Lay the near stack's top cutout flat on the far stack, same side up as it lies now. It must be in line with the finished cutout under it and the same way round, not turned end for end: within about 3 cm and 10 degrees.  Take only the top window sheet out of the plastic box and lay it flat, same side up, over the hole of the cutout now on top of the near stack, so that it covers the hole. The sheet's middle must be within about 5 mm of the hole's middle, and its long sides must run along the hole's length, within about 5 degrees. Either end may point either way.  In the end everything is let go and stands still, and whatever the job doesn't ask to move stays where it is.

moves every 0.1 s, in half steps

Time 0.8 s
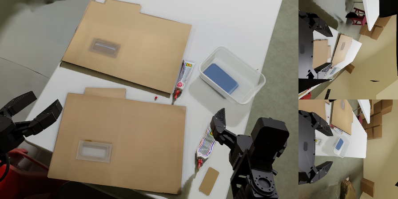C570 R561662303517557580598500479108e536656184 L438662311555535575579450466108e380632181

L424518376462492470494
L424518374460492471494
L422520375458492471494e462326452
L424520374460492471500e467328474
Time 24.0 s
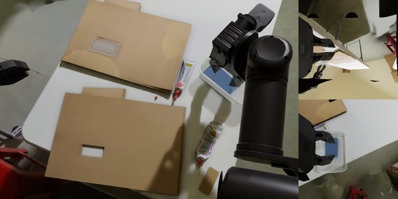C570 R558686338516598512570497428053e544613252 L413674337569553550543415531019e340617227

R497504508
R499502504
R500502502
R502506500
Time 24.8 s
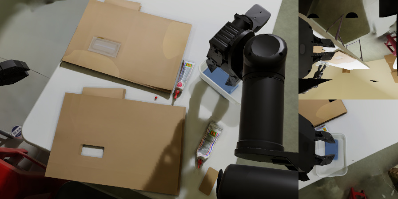C570 R557688339515598512570498428053e543611253 L413675337568553550543415531019e340617227

R514506496
R506506499
R502506500
R500500500
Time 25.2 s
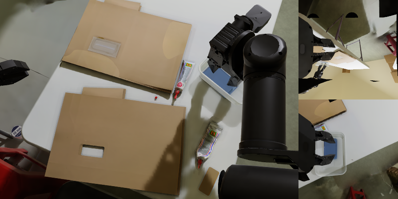C570 R558689339516598512570497428053e544610253 L413675337568553550543415531019e340617227

hold
hold
hold
R502502500
R504504498
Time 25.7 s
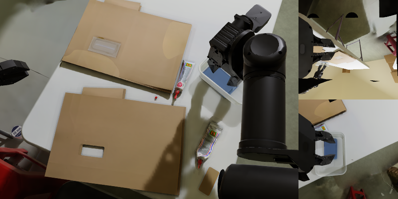C570 R558689339516598512570497428053e544610254 L413675337568553550543415531019e340617227

R513504494
R523504489
R529504486
R529504486
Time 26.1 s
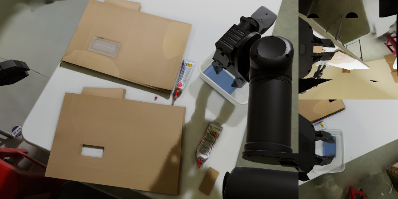C570 R561689338516598512570497428053e546610253 L413675337568553550543415531019e340617227

R519504490
R507504495
R502504498
R502502498
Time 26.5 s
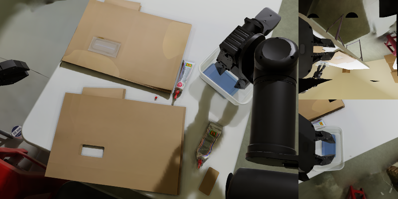C570 R563689337516598512570497428053e547611252 L413675337568553550543415531019e340617227

R500502498
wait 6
R500498498
R500494498
R494490501504500503507
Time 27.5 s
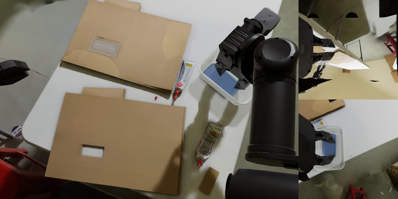C570 R562688337516598511570497428054e547612251 L413675337568553550543415531019e340617227

R490488503509500507507
R493496505509500507526
R495504507507502505523
R497510508504502503536
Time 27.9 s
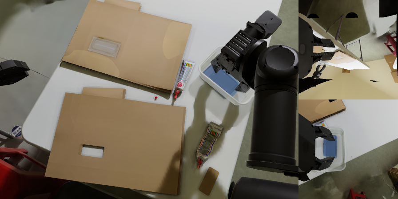C570 R561689337512598515570502428078e549616249 L413675337568553550543415531019e340617227

R501516510502500502526e508486503
R503510506500500502517e509484505
R515498504502500498507
R507498507
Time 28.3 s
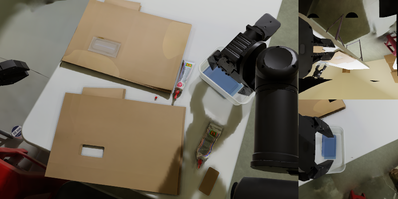C570 R561692337511598516570503429099e550614249 L413675337568553550543415531019e340617227

R503502506
R500500504
R500498504
R501496506
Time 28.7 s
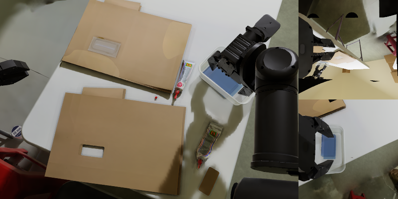C570 R561692337511598516570503429100e550614249 L413675337568553550543415531019e340617227

R501496506
R499494506
R499492506
R499494506
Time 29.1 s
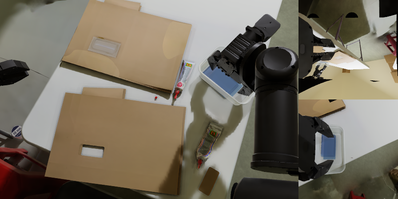C570 R561692337511598516570504429100e550614249 L413675337568553550543415531019e340617227

R500496502
hold
hold
hold
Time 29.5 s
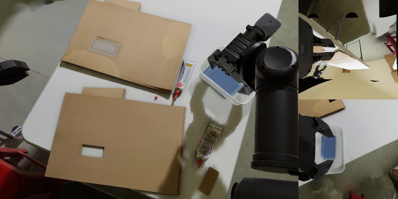C570 R561692338511598517570504429100e550614249 L413675337568553550543415531019e340617227

hold
R500508500
R498512502
R498510500
hold
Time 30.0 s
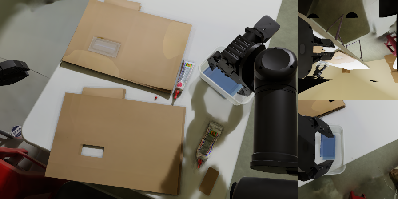C570 R561693338511598516570504428100e549614249 L413675337568553550543415531019e340617227

hold
hold
hold
hold
R498498502
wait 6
R500502500
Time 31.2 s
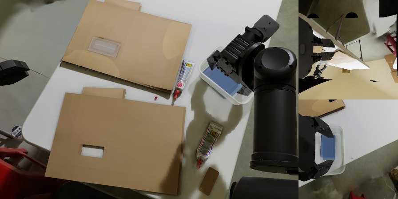C570 R561693338511598517570504429100e549614249 L413675337568553550543415531019e340617227

hold
hold
hold
hold
R500500500500500500488
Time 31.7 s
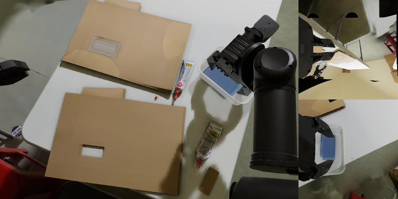C570 R561693338511598516570504429099e549614249 L413675337568553550543415531019e340617227

R500500500500500500488
R500500500500500500490
R500502500498500500495
R500502500498500500495
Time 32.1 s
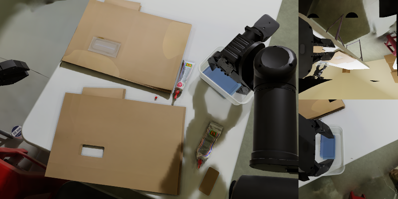C570 R561693338511598516570504428093e549613250 L413675337568553550543415531019e340617227

R500500498500500498495
R500500498500500500505
hold
hold
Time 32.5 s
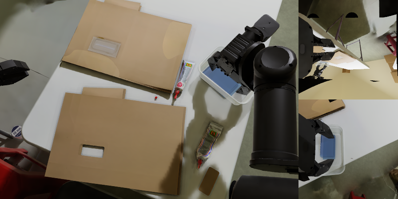C570 R561693338511598516570504428093e549613250 L413675337568553550543415531019e340617227

hold
R500496500
R500492500
R500474500
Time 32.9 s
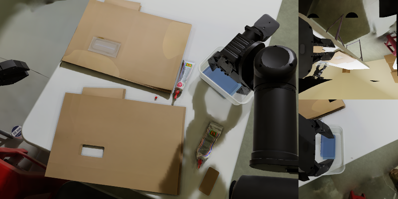C570 R561692338511598516570503428093e549613250 L413675337568553550543415531019e340617227

R498456502
R500436504
R500424502
R501434506
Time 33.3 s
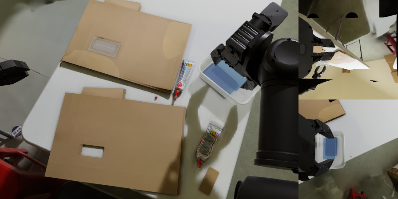C570 R561681337511598515570503428093e551613249 L413675337568553550543415531019e340617227

R501452506
R500474504e516488496
R500488504e514490496
R510496501
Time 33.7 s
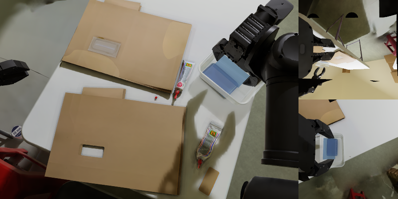C570 R561676338511598516570504428093e553611249 L413675337568553550543415531019e340617227

R502496502
R502496502
R502496502
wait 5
R492500497
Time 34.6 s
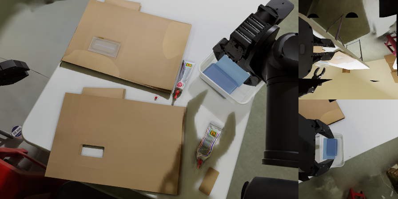C570 R561676338511598516570504428093e553612248 L413675337568553550543415531019e340617227

R485500492500498500500
R465506480500492500500
R450508472500490500500
R427510461500486500500e524538463
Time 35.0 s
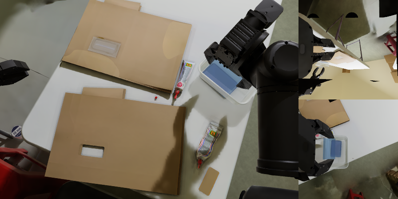C570 R553675334510598518573505432093e554617244 L413675337568553550543415531019e340617227

R411510451498482500500e543518458
R406514439497478494500
R397514436498476496500
R389512435498474498500
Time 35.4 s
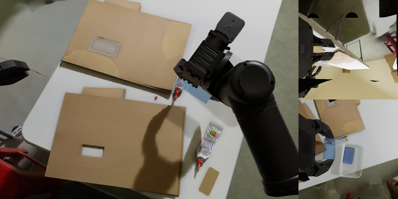C570 R532676323507598518582505443093e561620238 L413675337568553550543415531019e340617227

R391510435500476496500
R389508437500476498500
R389508437500476498500
R390506439500476498500e496486515
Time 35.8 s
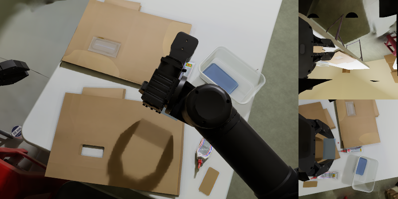C570 R510678311505598519590504456093e562619237 L413675337568553550543415531019e340617227

R387504437500476498500
R386504440500476500500
R385506438500476500500
R388514439500476498500e462494533
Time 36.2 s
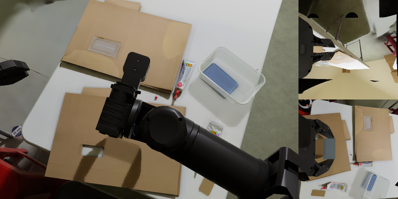C570 R487679299502598519596504471093e557619242 L413675337568553550543415531019e340617227

R390522441500478498500e452500532
R399534446500480500500
R407542449500484500500
R426540455500488500500
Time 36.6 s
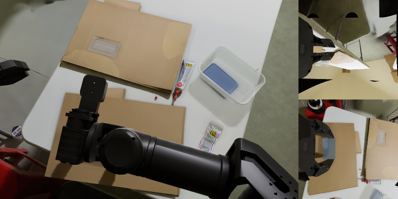C570 R468685289500598520598504482093e547620246 L413675337568553550543415531019e340617227

R439536463498490500500e463492523
R463524478e479472527
R483512490
R494506497
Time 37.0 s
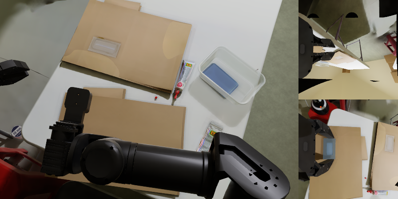C570 R461689285499598519599504485093e543619250 L413675337568553550543415531019e340617227

R496504497e497492506
Re499490506
hold
hold
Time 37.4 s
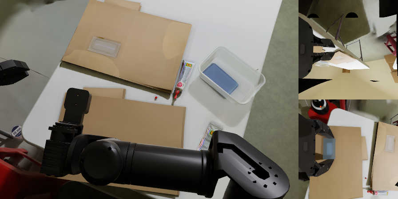C570 R461689285499598519599503485093e543617250 L413675337568553550543415531019e340617227

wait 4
R498504498500498500500
R496508497
R498510496500496500500e498478512
R500512496e498472514
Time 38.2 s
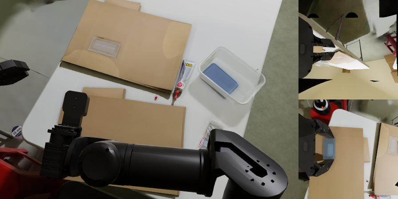C570 R460691283498598519599504487093e542616251 L413675337568553550543415531019e340617227

R504506501
R502506500
hold
Re499488506
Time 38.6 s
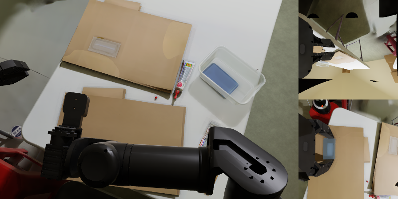C570 R460692283498598519599504488093e542614252 L413675337568553550543415531019e340617227

Re499488506
R502498504
hold
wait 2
R502500502
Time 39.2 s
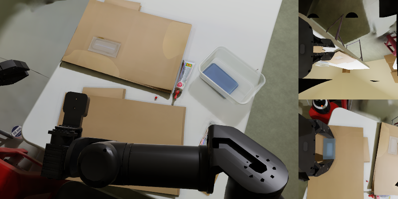C570 R460692283499598519599504488093e542613253 L413675337568553550543415531019e340617227

R502500502500500500514
R500500502500500500506e499488506
Re499488506
hold
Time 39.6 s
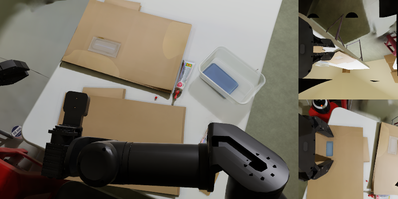C570 R460692284499598519599504488100e542612254 L413675337568553550543415531019e340617227

hold
hold
R500496500500500500504
R500492500
R506470499
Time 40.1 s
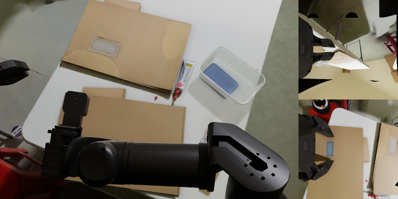C570 R460691283499598519599504488102e543610254 L413675337568553550543415531019e340617227

R514448500
R530428500e533440508
R544418499e547426504
R553424504
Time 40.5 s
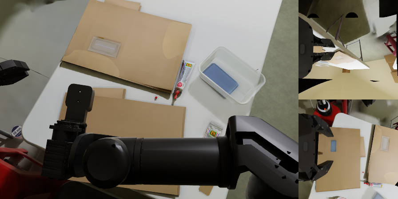C570 R467677282499598519599504488103e549601254 L413675337568553550543415531019e340617227

R553440502
R534464500
R518482502e512446502
R508494499e501452508
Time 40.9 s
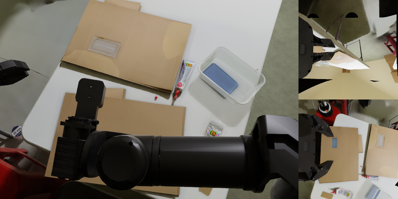C570 R472671282498598519599504488103e555594253 L413675337568553550543415531019e340617227

R509494505
hold
hold
hold
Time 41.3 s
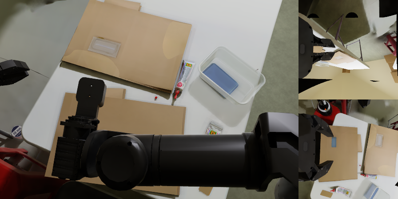C570 R473671282499598520599504488103e555592253 L413675337568553550543415531019e340617227

hold
hold
hold
hold
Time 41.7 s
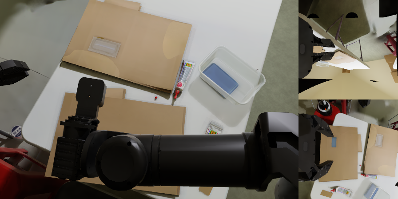C570 R473671282499598520599504488103e555591253 L413675337568553550543415531019e340617227

hold
hold
hold
hold
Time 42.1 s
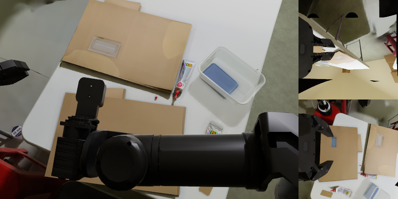C570 R473671282499598520599504488103e555591253 L413675337568553550543415531019e340617227

hold
hold
hold
hold
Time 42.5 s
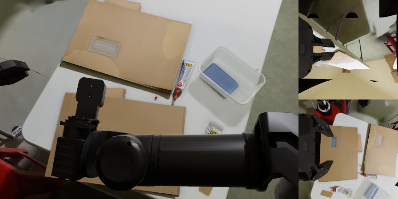C570 R473671282499598520599504488103e555591253 L413675337568553550543415531019e340617227

done
